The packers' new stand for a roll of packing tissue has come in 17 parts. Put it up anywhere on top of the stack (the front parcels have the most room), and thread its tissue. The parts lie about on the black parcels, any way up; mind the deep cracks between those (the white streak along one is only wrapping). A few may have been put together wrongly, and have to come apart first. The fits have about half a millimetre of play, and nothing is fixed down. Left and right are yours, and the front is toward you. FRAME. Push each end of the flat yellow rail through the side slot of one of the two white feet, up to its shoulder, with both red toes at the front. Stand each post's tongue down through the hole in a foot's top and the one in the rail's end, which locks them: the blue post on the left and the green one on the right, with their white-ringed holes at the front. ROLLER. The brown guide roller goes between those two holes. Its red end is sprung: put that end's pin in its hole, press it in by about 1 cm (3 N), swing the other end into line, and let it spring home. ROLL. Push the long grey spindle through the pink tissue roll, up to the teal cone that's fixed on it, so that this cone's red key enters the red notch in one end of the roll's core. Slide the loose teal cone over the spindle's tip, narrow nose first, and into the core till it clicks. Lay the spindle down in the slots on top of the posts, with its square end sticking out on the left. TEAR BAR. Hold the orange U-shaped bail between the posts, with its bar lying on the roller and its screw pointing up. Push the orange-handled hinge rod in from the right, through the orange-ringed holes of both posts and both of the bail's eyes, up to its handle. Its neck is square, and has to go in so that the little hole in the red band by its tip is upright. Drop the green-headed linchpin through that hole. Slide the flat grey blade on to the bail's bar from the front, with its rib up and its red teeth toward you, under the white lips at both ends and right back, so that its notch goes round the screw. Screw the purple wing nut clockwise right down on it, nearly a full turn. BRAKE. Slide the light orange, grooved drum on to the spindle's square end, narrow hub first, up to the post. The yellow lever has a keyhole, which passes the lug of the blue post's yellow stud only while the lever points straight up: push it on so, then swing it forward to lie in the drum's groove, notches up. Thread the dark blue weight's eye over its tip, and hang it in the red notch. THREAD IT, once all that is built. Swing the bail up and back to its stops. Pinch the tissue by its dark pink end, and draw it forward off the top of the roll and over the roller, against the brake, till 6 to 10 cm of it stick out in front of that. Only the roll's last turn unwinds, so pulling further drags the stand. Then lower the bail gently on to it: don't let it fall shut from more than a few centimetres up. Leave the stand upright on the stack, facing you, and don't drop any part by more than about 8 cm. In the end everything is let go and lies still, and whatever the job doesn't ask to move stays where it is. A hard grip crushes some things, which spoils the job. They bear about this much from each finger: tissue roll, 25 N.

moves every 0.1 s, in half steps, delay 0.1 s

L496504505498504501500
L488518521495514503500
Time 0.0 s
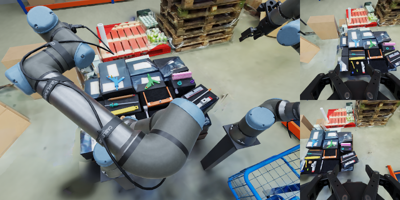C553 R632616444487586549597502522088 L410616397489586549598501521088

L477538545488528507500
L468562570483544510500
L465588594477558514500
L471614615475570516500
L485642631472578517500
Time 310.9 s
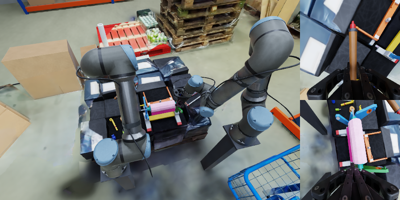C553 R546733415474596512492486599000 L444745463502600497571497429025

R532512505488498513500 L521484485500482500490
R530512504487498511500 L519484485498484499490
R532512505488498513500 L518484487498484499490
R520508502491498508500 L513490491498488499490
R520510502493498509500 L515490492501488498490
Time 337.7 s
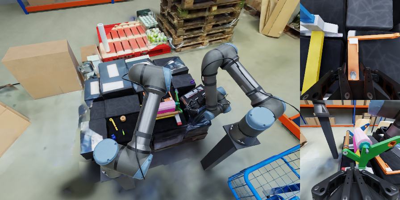C553 R566754417415550482479500598000 L513783458475596491472501596052

L498506501
L498506501
L498506501
L498506501
L498506501
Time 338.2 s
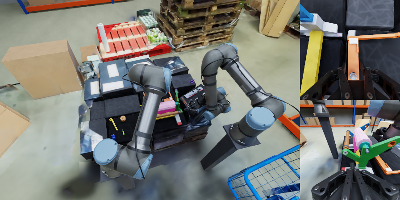C553 R566754417415550482479500598000 L512784458475596491472501596052

hold
hold
hold
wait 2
L500500500502500501460
L500500500502500501460
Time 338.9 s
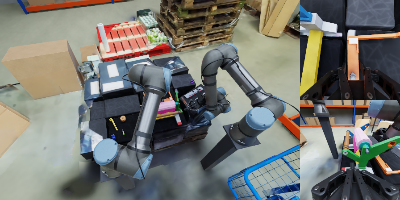C553 R566754417415550482479500598000 L512785458475596492472501596052

L501500498500500500460
L502498499501500498463
L502498499501500498463
L500498500500500500463
hold
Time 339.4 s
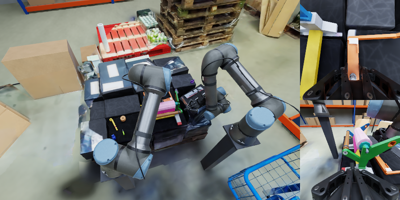C553 R566754417415550482479500598000 L512785457475597492472501596037

hold
hold
hold
L500488500
L500476500
L500478500
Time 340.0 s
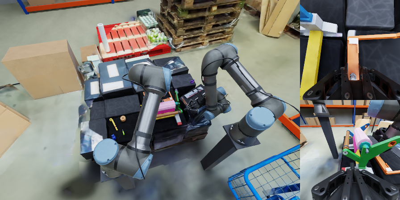C553 R566754417415550482479500598000 L512784458475596492472501596037

L500478500
L500474500
L500464500
L501464502
L500478500
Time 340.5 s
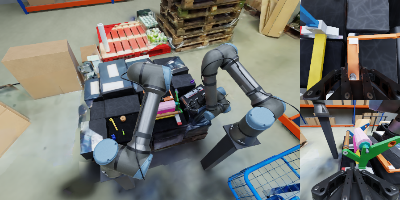C553 R566754417415550482479500598000 L512778458475596492472501596037

L500478500
L500474500
L501464502
L499464502
L500478500
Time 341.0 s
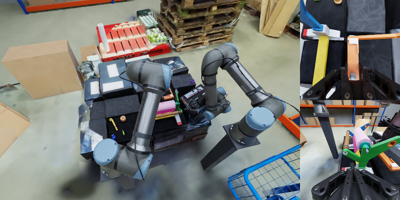C553 R566754417415550482479500598000 L512772458475596492472501596037

L500490500
hold
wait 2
L502478501
L511420499
L519340493
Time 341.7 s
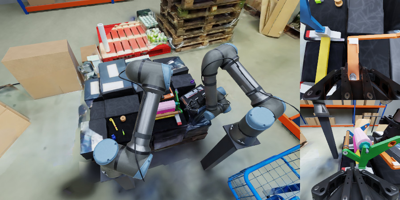C553 R566754417415550482479500598000 L512767458475596491472501596037

L524270476501502502490
L520226454
L513210427501504504490
L502218405
L493252394499504504490
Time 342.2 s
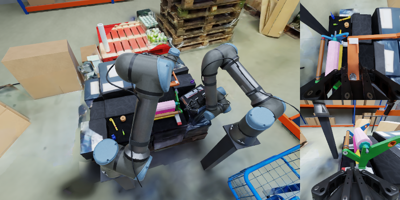C553 R566754417415550482479500598000 L516713448473596492473501596037

L488306403
L490378433
L494446469
L498488493
hold
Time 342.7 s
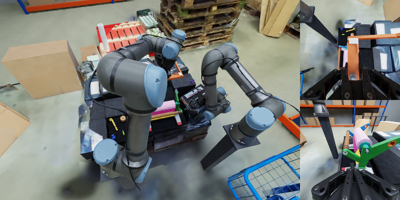C553 R566754417415550482479500598000 L514680432472596492474501597037

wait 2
L505522489
L515572463499502502490
L523636421499504504490
L520676385500506506490
L510680363500506506490
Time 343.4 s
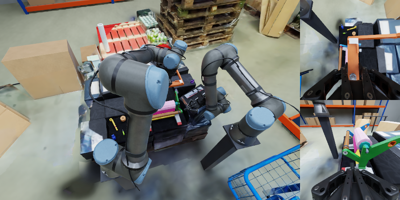C553 R566754417415550482479500598000 L517696423470595492476501597037

L499652366501504504490
L494598405
L497544453
L501510490
hold
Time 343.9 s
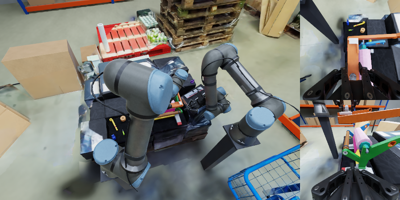C553 R566754417415550482479500598000 L517721402468594493478500598037

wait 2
L500506500
L500512500
L500516500
L500516500
L500514500
L500512500
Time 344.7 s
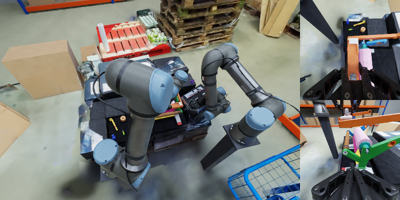C553 R566754417415550482479500598000 L517723402468595493478500598037

L499510498
L499510498
L499510498
L500508500
L500508500
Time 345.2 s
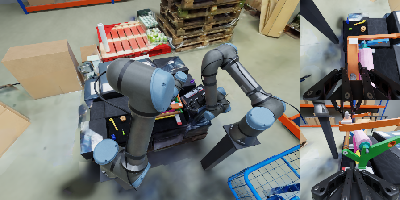C553 R566754417415550482479500598000 L517725402468595493478500598037

L500508500
L500506500
L500506500
L500506500
L500508500
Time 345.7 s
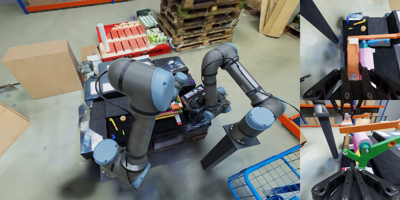C553 R566754417415550482479500598000 L517727402468595493478500598037

L499506498
L499506498
L499506498
L500506500
L500506500
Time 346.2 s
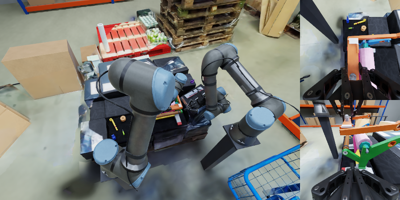C553 R566754417415550482479500598000 L517728402468595493478500598037

L500506500
hold
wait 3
L500502500
L498504499
L498506499
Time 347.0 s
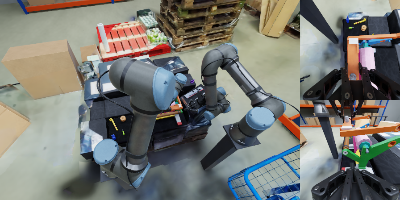C553 R566754417415550482479500598000 L517729402468595493478500598037

L498506499
L498506499
L498504499
L498504499
L498504501
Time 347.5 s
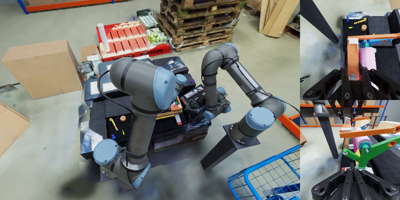C553 R566754417415550482479500598000 L517730401468595493478500598037

L498506501
L498504501
hold
hold
hold
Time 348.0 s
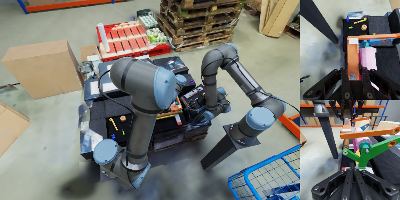C553 R566754417415550482479500598000 L516731401468595493478500598037

L498498499
L498496499
L498496499
hold
hold
hold
L502498501
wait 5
L502508499
L501516498
L501522498
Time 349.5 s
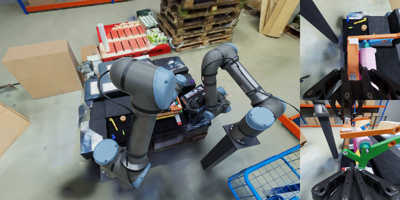C553 R566754417415550482479500598000 L516731402468595493478499598037

L499524498
L498520499
L501514498
L502508499
L502506499
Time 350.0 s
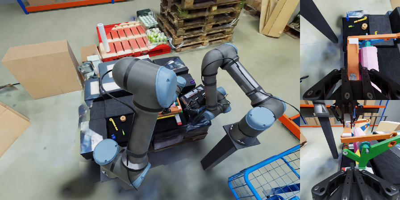C553 R566754417415550482479500598000 L516735401468595493478499598037

L504504501
L502508501501502496490
L502512501502502494490
L501512498
L500510500501498496490
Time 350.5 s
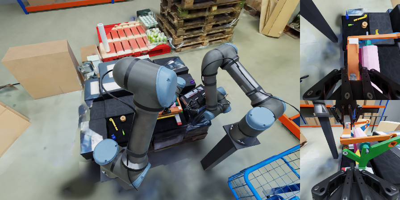C553 R566754417415550482479500598000 L517736402470595494479499598037

L501512498499498496490
L498514499500500494490
L500512500
L498512499501500496490
L501510498
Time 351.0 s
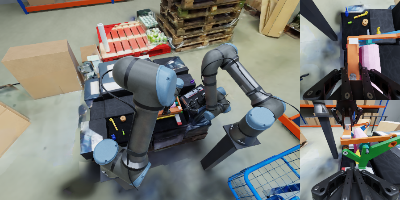C553 R566754417415550482479500598000 L517738402473596495479499598037

L499510498501500496490
L499508498
L498508499
L500506500
L498508499
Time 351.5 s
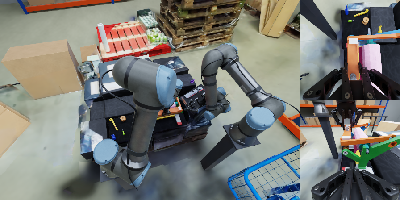C553 R566754417415550482479500598000 L517739402475597496479499598037

L498508499
L498508499
L499508498
L498508499
L498508499
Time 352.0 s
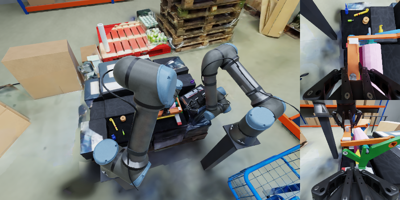C553 R566754417415550482479500598000 L517741402475597496479499598037

L498508499
L499508498
L499506498
L499504498
hold
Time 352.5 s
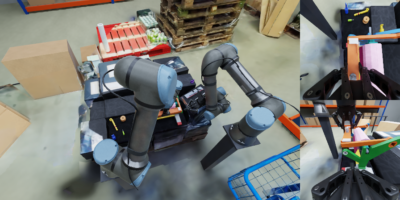C553 R566754417415550482479500598000 L517742402475597496479499598037

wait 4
R499498504
R499498512502500499500
R497496526503500497500
R497494541506500493500
R495490553507498491500
R497484562509498490500
R499478568510498488500
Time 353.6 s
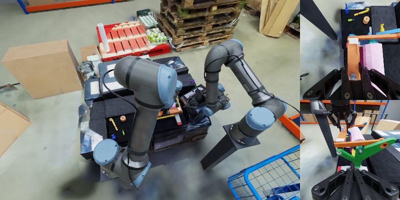C553 R565752425418554483478498598000 L517742402475597495479499598037

R504472572510498486500
R508466573510496486500
R515458573510494486500
R520450568510492486500
R526442562509492484500
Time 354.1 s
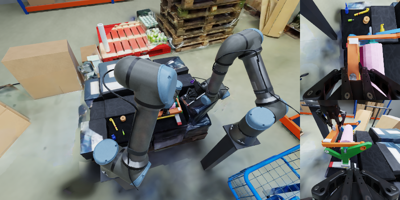C553 R567745441425564485475493597000 L517742402475597495479499598037

R530438554509492484500
R535432545507492483500
R540432536506490485500
R542430527506490487500
R543434518505490489500
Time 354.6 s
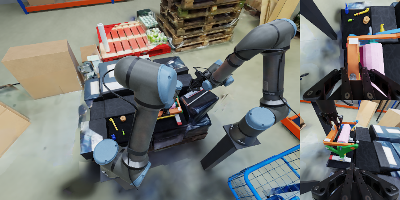C553 R575731451434574484467491594000 L517742402475597495479499598037

R540436512505492489500
R536444506503492490500
R530454502502492492500
R523466500502494494500
R515478500
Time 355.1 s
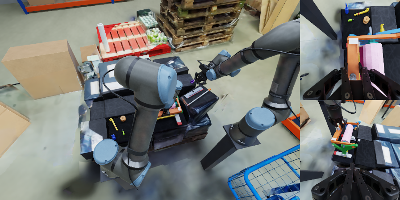C553 R583718453441579481460492591000 L517742402475597495479499598037

R506490500
hold
hold
hold
hold
R504490509501498498534
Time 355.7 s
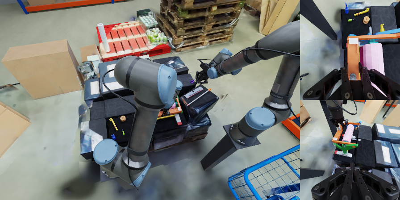C553 R584716453442580482459492591000 L517742402475597495479499598037

R508482517501496496534
R510476524502494494533
R512478522502494494520
R512478522499494496508
R512476522499494496500
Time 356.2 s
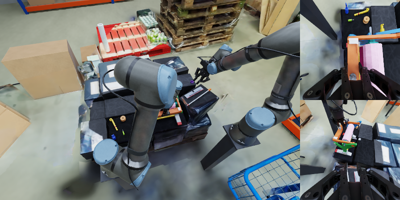C553 R586713457446582480456493589034 L517742402475597495479499598037

R510476522502494494500
R510480517502494494500
R510482517502494494500
R509480519499492496500
R510476522500492494500
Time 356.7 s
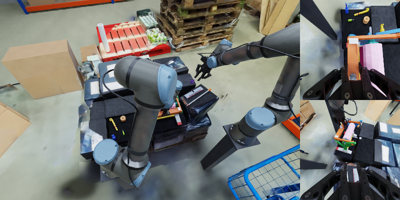C553 R589708461450584478451494587034 L517742402475597495479499598037

R510476522500490494500
R510478522500490492500
R510478522500490494500
R510480522500492494500
R515494519499494496500
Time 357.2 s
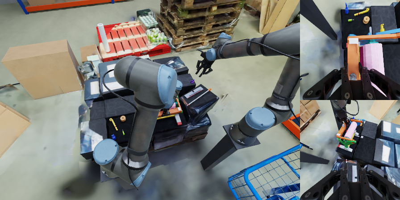C553 R591703466456586474445497583034 L517742402475597495479499598037

R522508519499496496500
R525518515499496498500
R525518515
R525518515499496498500
R523516515
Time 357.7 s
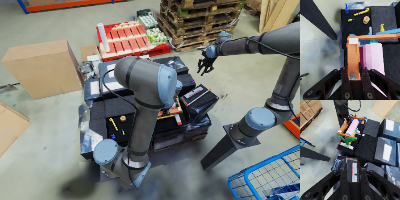C553 R596704470459587472442499581034 L517742402475597495479499598037

R521516514
R521518512
R523520513
R523522513
R523522513
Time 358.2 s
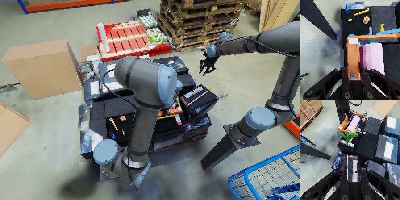C553 R601708473460587472441500581034 L517742402475597495479499598037

R523522513
R523520515
R520518512
R520518512
R521518512
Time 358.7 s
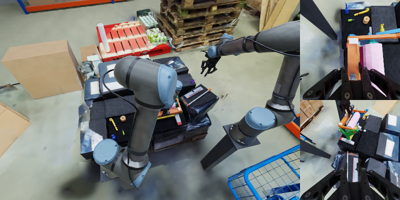C553 R606712475460587472441500581034 L517742402475597495479499598037

R523520515
R523522515
R523522513
R523522513
R523520513
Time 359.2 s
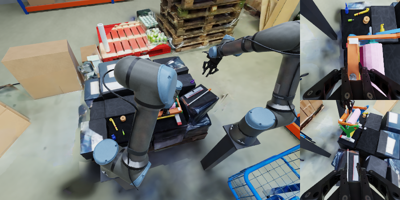C553 R611716478460587472441500581034 L517742402475597495479499598037

R520518512
R520518512
R520520512
R523522513
R523522513
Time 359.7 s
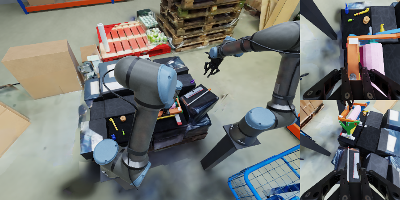C553 R616720481460587472441500581034 L517742402475597495479499598037

R523522513
R523522515
R523522515
R520520512
R520520510
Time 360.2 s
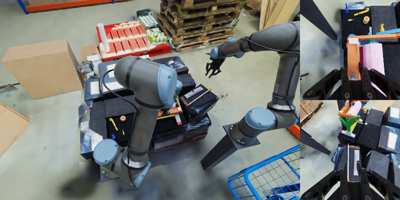C553 R621725484460587472441500581034 L517742402475597495479499598037

R520522510
R523524513
R521524512
R523522513
R521522512
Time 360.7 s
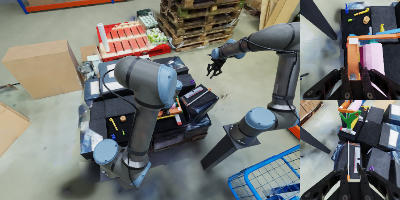C553 R626729486460587472441500581034 L517742402475597495479499598037

R523522513
R520520512
R520520510
R520522510
R522526510
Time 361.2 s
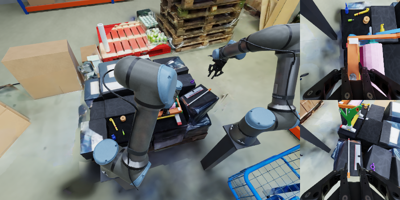C553 R631733489460587472441499581034 L517742402475597495479499598037

R521526512
R521524512
R521524512
R521524512
R518522509
